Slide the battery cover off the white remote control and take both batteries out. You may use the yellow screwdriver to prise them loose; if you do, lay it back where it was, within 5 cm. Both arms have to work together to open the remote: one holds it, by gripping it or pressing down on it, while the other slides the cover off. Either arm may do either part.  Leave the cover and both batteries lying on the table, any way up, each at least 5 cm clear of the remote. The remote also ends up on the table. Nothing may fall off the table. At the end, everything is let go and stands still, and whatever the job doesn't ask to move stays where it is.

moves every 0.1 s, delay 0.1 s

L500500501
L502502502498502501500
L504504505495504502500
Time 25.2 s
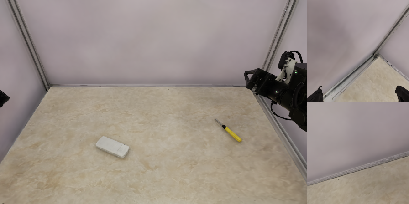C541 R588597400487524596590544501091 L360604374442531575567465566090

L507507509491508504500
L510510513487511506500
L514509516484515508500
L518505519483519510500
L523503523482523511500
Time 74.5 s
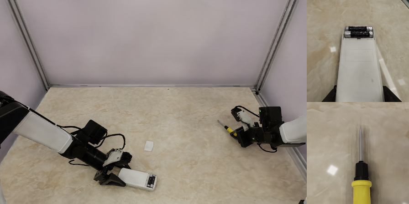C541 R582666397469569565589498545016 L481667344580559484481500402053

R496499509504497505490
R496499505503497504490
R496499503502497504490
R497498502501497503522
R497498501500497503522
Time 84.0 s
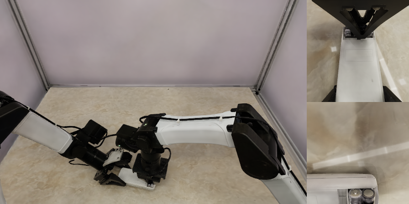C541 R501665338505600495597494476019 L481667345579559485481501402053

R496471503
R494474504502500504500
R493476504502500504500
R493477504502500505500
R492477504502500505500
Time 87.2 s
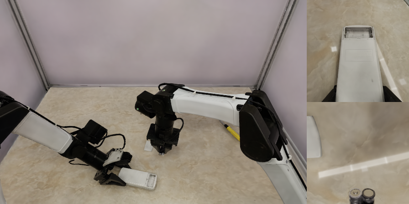C541 R511658365500600498597499474019 L481667345579559485481501402053

R509523515498498498500
R505527510498498499500
R502527505
R500528502
R501529499
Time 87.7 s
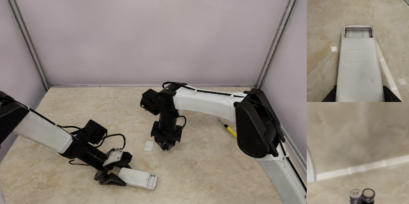C541 R512661369500600499597500476019 L481667345579559485481501402053

R502530497497499498500
R503529497497499498500
R503527497497500498500
R503524496497500498500 L500500498
R503521497497500498500
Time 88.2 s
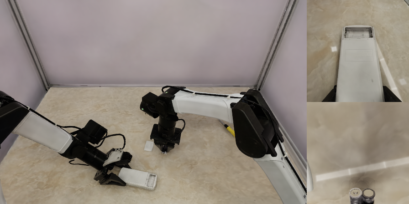C541 R512665370500600499597499476019 L481667345579559485481501402053

R504520496497500498522 L500500498499500500532
R504519496497500498522 L500500498499500500532
R504519496497500498516 L499500498499500500529
R504518496497500498500 L498501490495502500500
R504517496497500498500 L498501488495503499500
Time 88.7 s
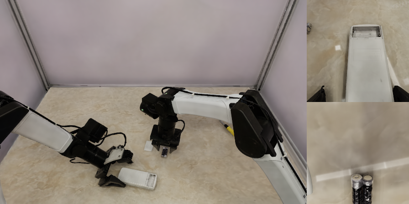C541 R512667369501600498597499476040 L481667348579560490484505401084

R503512498 L498501488495503499500
R501505500 L498501489495503499500
R500488501 L492489490495503499500
R500476501 L487477491495503499500
R503466500 L480464492496503499500
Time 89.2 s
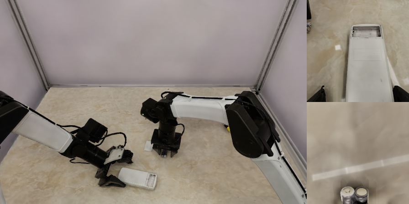C541 R513670368503600495597496476040 L479667348578562490485504401084

R505455501 L477452494496505496500
R514449501 L479440495496507491500
R523444501 L483430496496508486500
R525445501503500502500 L494439492496509484500
R524450500503500502500 L504452486495510483500
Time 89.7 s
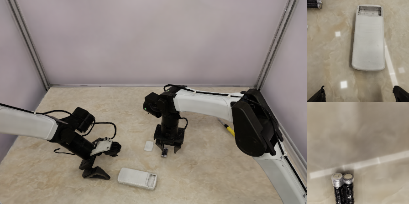C541 R518661370503600495597496476040 L464658353569572495490503401084

R521462496 L514463482495510482500
R517473494 L518466483495509481500
R515479493 L521465488497508480500
R514478495 L522464490497507479500
R513476496 L522464491497507479500
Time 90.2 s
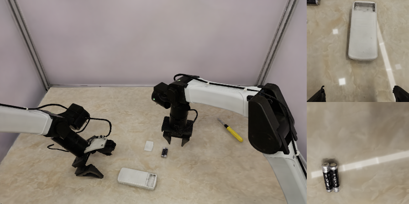C541 R523656370503600494597496476040 L462658350568573491487500401084

R512473497 L521466491497506480500
R512473497 L519472490496506482500
R510476496 L515480489494505485500
R508479495 L513485489494505487500
R506481495 L511488491495504489500
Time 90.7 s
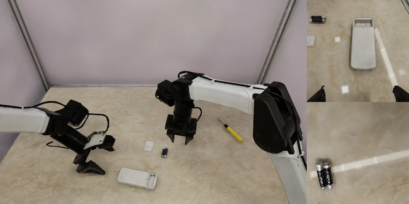C541 R525653370503600495597496476040 L466651350574566490484503401084

R505481496 L509490493496503491500
R504481496 L507493495496502493500
R504481496 L505495496497502495500
R503482497 L503498497498501497500
R502487498
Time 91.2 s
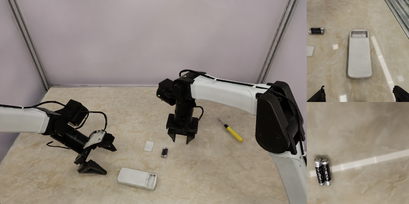C541 R526649369502600496597498476040 L468648348579559486482501402084

R502495499
L499503500
R499503501 L499503500
R499503501 L499503500
R499503501 L499503500
R499503502 L499503500
R499503502 L499503500
R499503502 L499502500
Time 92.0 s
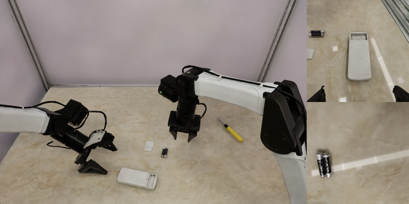C541 R527648369502600496597497476040 L468648348579559486481501402084

R499503501 L499502500
R499503501
R499503501
R499503501
R499503501
R499503501
R499502501
R499501501
hold
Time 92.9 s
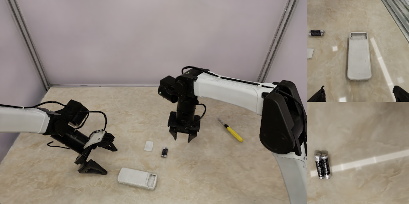C541 R527648369503600496597497476040 L468648348579559486481501402084

hold
hold
hold
hold
hold
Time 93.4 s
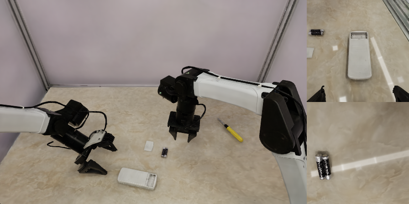C541 R527648369502600496597497476040 L468648348579560486482501402084

done
